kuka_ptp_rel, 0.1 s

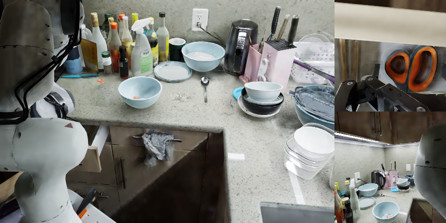R joints 37 39 10 -132 -43 170 54, 281 388 -115, 0 1 -100, -57 82 0, 85. Camera -208 -515 766, 65 47 -60, 58 -81 0

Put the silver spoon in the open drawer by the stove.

PTP_REL {A1 0.00, A2 0.00, A3 0.00, A4 0.06, A5 0.00, A6 0.00, A7 0.00}
